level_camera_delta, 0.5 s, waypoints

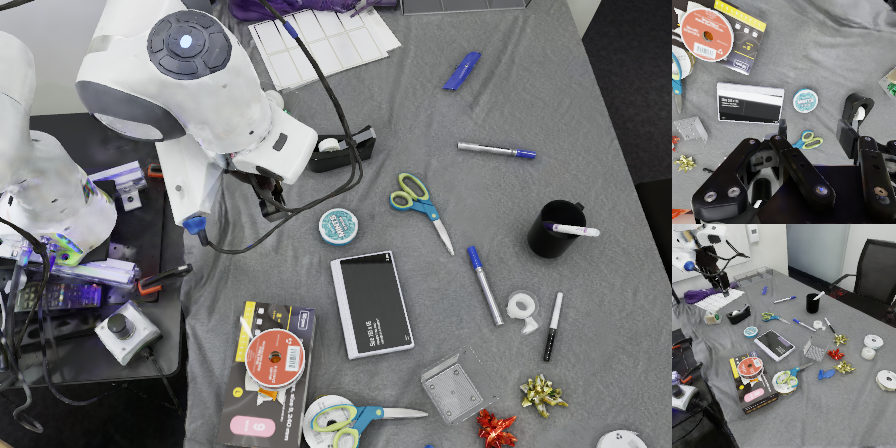R -87 711 410, 11 98 14, -29 -10 95, 56. Camera 1046, 0 89 45, 100 0 0

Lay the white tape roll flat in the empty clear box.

R462585697502447487469
